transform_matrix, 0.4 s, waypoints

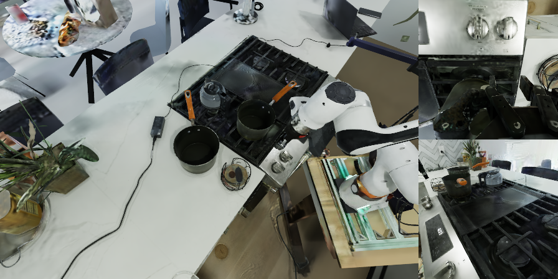R 425 -142 158, 15 -15 -98, 67 74 -1, 43. Camera 724 268 893, -2 -51 -86, -100 5 0
matrix: -0.725 0.673 0.149 0.425 0.656 0.740 -0.149 -0.142 -0.210 -0.010 -0.978 0.158; gripper: 0.043

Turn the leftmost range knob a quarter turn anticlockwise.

matrix: -0.707 0.680 0.195 0.380 0.657 0.733 -0.176 -0.079 -0.263 0.003 -0.965 0.109; gripper: 0.044
